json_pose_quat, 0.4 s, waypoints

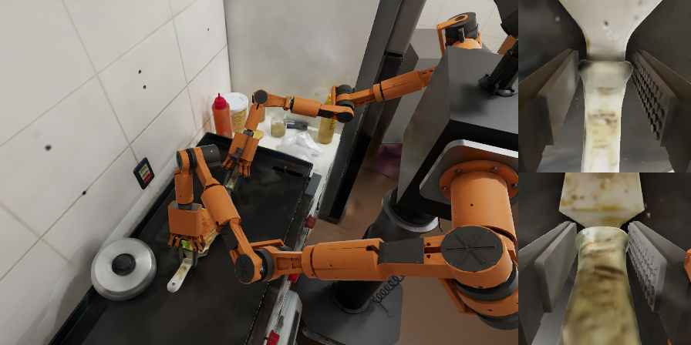R 578 64 219, 10 70 -71, 99 -14 0, 34. L 579 362 226, -7 39 -92, -98 -19 0, 35. Camera 253 632 1072, 23 -60 -77, -94 -35 0
{"right": {"position": [0.578, 0.064, 0.219], "rotation": [0.250, -0.698, -0.608, -0.286], "gripper": 0.034}, "left": {"position": [0.579, 0.362, 0.226], "rotation": [0.129, -0.756, 0.623, 0.155], "gripper": 0.035}}

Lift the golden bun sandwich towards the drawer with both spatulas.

{"right": {"position": [0.581, 0.049, 0.219], "rotation": [0.250, -0.699, -0.607, -0.283], "gripper": 0.000}, "left": {"position": [0.579, 0.374, 0.232], "rotation": [0.152, -0.748, 0.620, 0.181], "gripper": 0.000}}
